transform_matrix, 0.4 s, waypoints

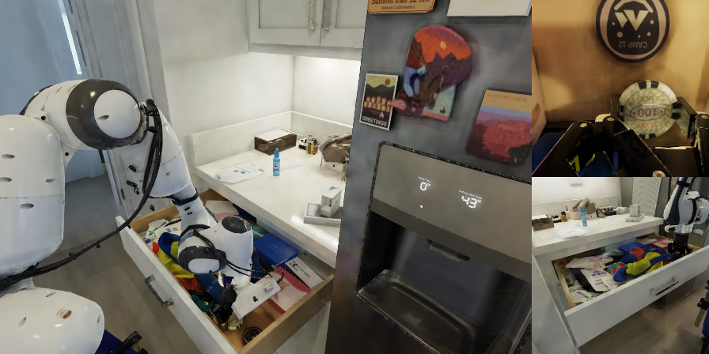R 394 -92 -178, -2 7 -100, -95 31 4, 54. Camera -82 -460 581, 79 43 -45, 48 -88 0
matrix: -0.316 -0.949 -0.018 0.394 -0.947 0.314 0.066 -0.092 -0.057 0.038 -0.998 -0.178; gripper: 0.054

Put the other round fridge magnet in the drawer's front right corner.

matrix: -0.330 -0.944 0.007 0.404 -0.944 0.330 0.030 -0.105 -0.031 0.004 -1.000 -0.181; gripper: 0.068
